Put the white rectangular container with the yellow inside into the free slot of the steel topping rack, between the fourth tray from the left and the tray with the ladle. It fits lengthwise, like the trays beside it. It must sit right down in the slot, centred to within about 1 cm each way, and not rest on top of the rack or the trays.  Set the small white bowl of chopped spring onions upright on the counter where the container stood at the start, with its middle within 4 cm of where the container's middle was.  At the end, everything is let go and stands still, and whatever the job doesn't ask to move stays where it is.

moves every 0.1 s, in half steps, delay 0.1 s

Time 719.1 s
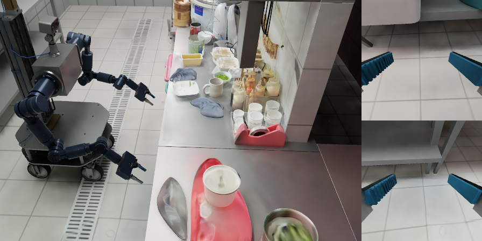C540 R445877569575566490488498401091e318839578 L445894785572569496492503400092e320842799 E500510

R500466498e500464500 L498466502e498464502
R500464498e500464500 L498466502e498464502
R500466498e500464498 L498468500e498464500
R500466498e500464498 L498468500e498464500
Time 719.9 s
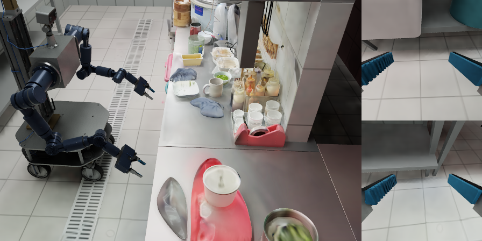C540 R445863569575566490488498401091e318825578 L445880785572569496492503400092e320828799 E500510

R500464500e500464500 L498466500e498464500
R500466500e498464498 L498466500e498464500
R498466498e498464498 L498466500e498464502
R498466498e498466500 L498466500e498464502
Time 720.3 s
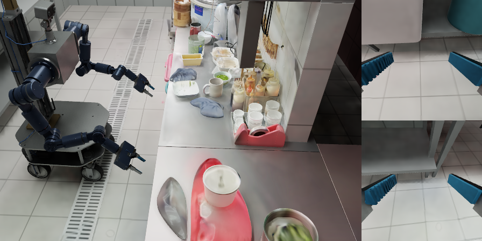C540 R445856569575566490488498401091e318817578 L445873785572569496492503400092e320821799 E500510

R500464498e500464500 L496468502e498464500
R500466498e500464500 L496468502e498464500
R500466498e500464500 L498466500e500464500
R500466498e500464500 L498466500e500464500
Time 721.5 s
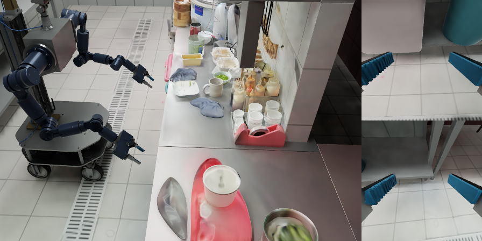C540 R445835569575566490488498401091e318797578 L445852785572569496492503400092e320800799 E500510

R500466500e500464500 L498466500e500464500
R500466498e500464500 L498466500e498464500
R500466498e500464498 L498466500e500464500
R500464498e500464498 L498466500e498466500
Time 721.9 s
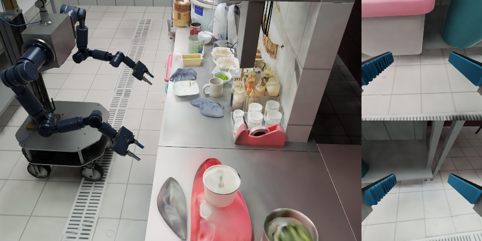C540 R445828569575566490488498401091e318789578 L445845785572569496492503400092e320793799 E500510

R500464498e500466500 L498466502e500464500
R500466498e500464500 L498468502e500464502
R500466498e500464500 L498468500e498464502
R500466498e500464500 L498466500e498464500
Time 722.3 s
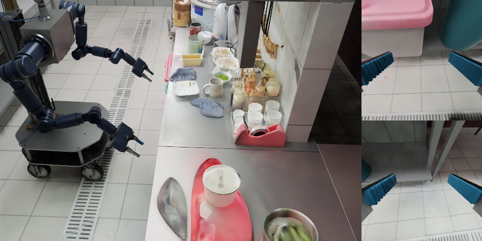C540 R445821569575566490488498401091e318783578 L445838785572569496492503400092e320786799 E500510

R500478500e500476500 L498478502e498476500
R500490498e500490500 L498492502e498490500
R500498498e500498500 Le498498500
Re498498500 Le498498502
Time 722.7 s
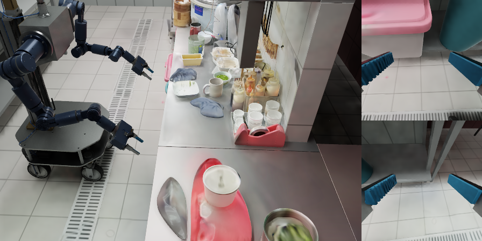C540 R445818569575566490488498401091e318779578 L445835785572569496492503400092e320782799 E503512

Re498498498 Le498498502
Re498498498 Le498498500
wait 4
E707609
E707609
E662564
E591515
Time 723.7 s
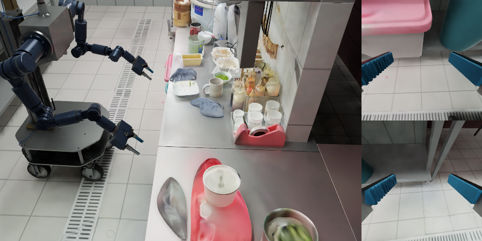C540 R445818569574566489488498401091e318779578 L445835785572569496492503400092e320782799 E525529

E525501
hold
hold
L501496506e503498502
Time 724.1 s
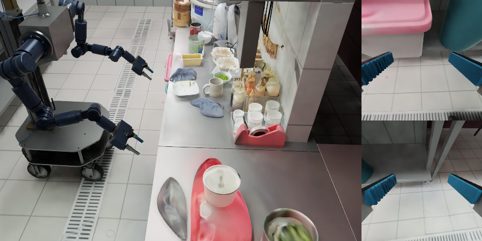C540 R445818569574566489488498401091e318779578 L445835785572569496492503400092e320782800 E541531

L505490526500494503500e510498510
L514480555501488506500e522494521
L522466578501486506500e531490533
L522454598501482506500e539486544
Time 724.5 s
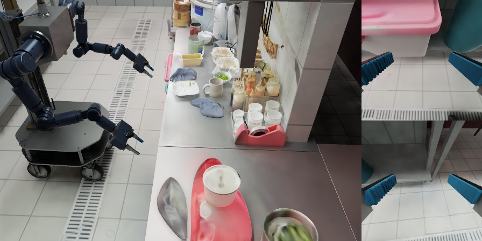C540 R445818569574566489488498401091e318779578 L447832792570571500497503400092e323782803 E541531

L521438613501476508500e547482550
L519422619498474509500e555476553
L517406622497474508500e556468562
L508392623498474506500e558460566
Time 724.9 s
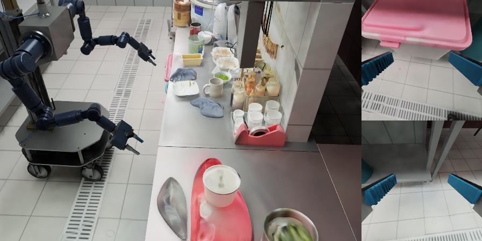C540 R445818569574566489488498401091e318779578 L450818817564576511515502401092e333777814 E541531

L496380616497474508500e557454565
L489368606495474506500e557446565
L477362595495476504500e551440565
L464364583495480504500e542436561
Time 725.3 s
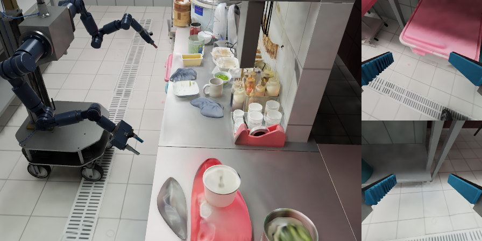C540 R445818569574566489488498401091e318779578 L448793841557580521533501406092e345767828 E541531

L455364574495480504500e539434559
L445370564496482502500e532432554
L438380554499486502500e523434549
L434388546500488503500e518436546
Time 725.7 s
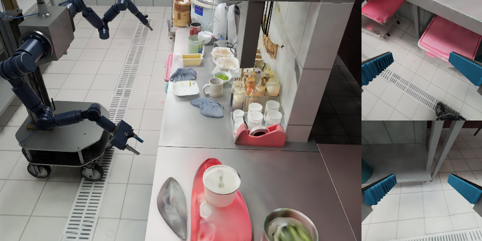C540 R444818569574566489488498401091e318779578 L438765856551582525546499411092e353753840 E541531

L434404538500488503500e514440538
L439420532500490503500e507450530
L448438523502492501500e504460525
L461454516502494501500e500470517
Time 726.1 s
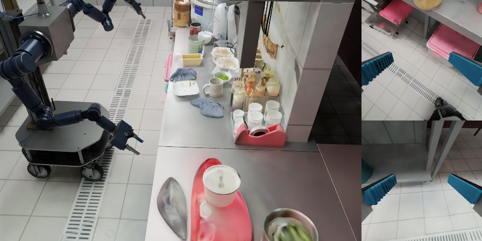C540 R444818569574566489488498401091e318779578 L424746863547583530553500415092e355742847 E541531

L478474509e500482510
L493490502e500494503
hold
hold
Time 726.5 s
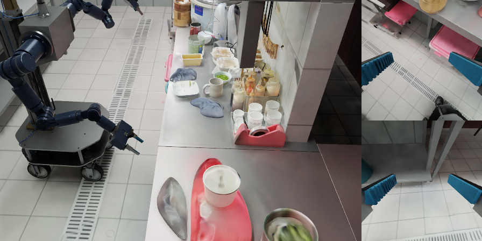C540 R445818569574566489488498401091e318779578 L420741865546583531555501416092e356738850 E541531

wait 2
B503497494
B506495489
B509492485
B511490481
B512488479
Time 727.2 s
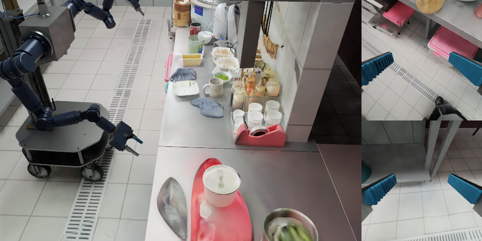C540 R444818566574566488487498401091e317779576 L424741862547583530553501415092e359738848 E541531

B513488478
B513488478
B513488478
B513488478
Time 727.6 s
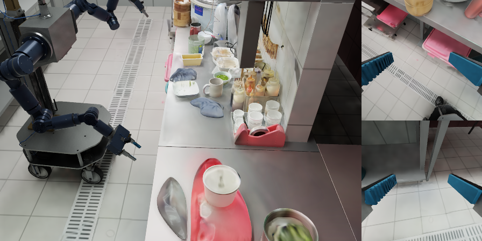C540 R441818557574566485483498402091e316779572 L433741854548583528550501413092e368738842 E541531

B513488478
B513488478
B513488478
B512488478
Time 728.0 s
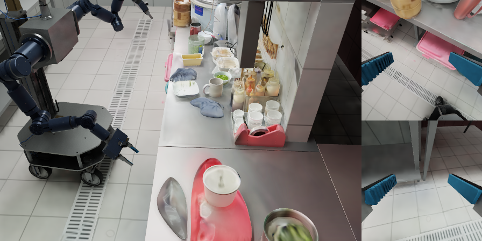C540 R438818548573566482479498402091e314779569 L442741845549583526546501411092e377738836 E541531

B512488479
B512488479
B513488479
B513488478
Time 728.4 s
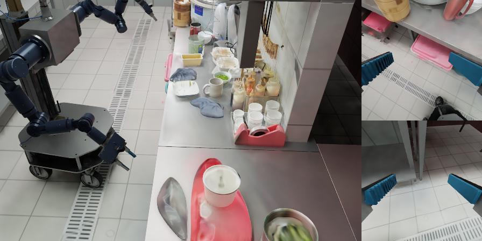C540 R435818539572566479475498403091e311779565 L451741836550583524543501410092e385738829 E541531

B513488478
B513488478
B513488478
B513488478
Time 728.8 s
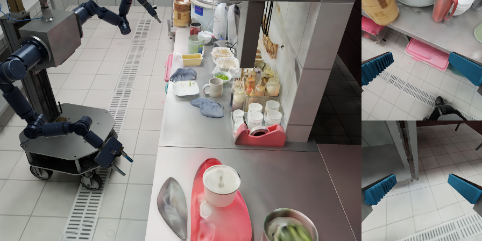C540 R432818531571566477471498404091e309779561 L460741826551583522539501408092e393738822 E541531

B513488478
B513488478
B513488478
B513488478
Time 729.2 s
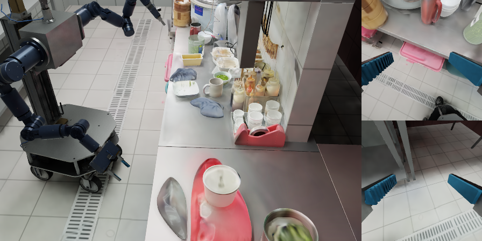C540 R428818522570566474467498406091e306779558 L468741816552583520535501406092e401738815 E541531

B513488478
B513488479
B513488479
B513488479
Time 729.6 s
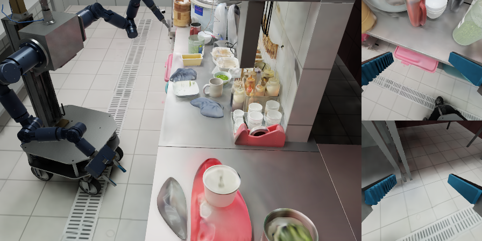C540 R424818514569566471463498407091e304779554 L475741806553583518531501405092e409738808 E541531

B513488478
B513488478
B513488478
B513488478
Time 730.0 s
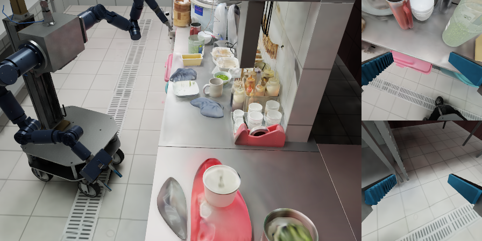C540 R419818505568566468460498409091e301779551 L483741796553583516528501404092e416738800 E541531

B513488478
B513488478
B513488478
B513488478
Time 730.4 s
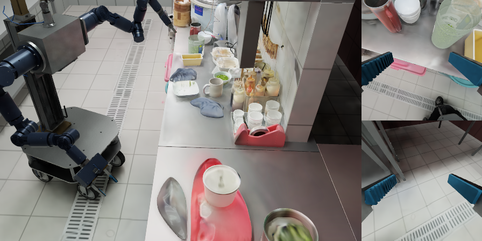C540 R414818497567566465456498410091e298779547 L489741785554583514524501403092e424738791 E541531

B513488479
B513488479
B513488479
B513488478
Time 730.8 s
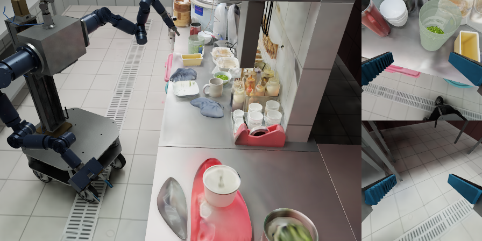C540 R409818489565566463452498412091e295779544 L496741774554583512520501402092e430738783 E541531

B513489478
B513489478
B513489478
B513488478
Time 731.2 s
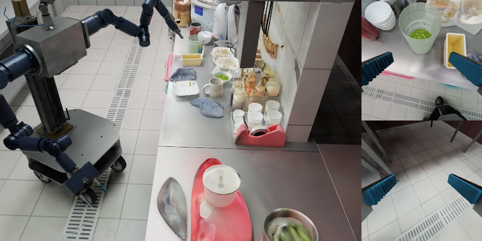C540 R404818482564566460449498414091e292779541 L502741762555583509516501401092e437738774 E541531

B514488478
B514488478
B514488478
B513488478
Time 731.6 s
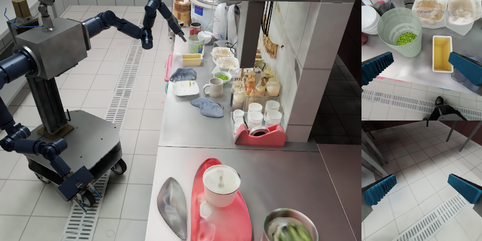C540 R398818474562566458445498416091e289779538 L507741751555583507512501401092e443738765 E541531

B513488478
B513489479
B513489478
B510492484
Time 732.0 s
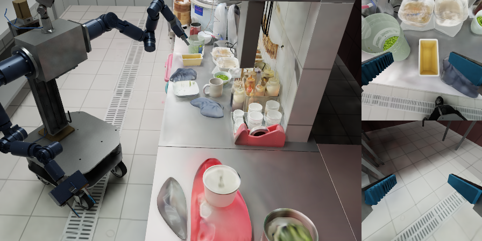C540 R392818467560566455442498419091e285779535 L512741739555583505508501400092e448738756 E541531

B507494489
B505496494
hold
hold
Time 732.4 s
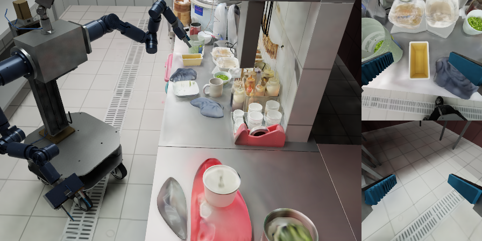C540 R388818463559566454440498420091e283779534 L515741732556583503505501400092e452739751 E541531

hold
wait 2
L506520505
L511542507500498500500
L515562510
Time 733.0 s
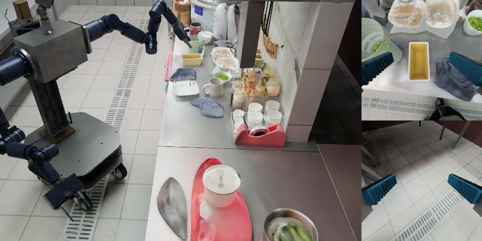C540 R388818463559566453440498420091e283779534 L516743732556583504506501400092e450740751 E541531

L519574512500498500500e454546519
L517568512e458538517
L513556511500498500500
L506528505
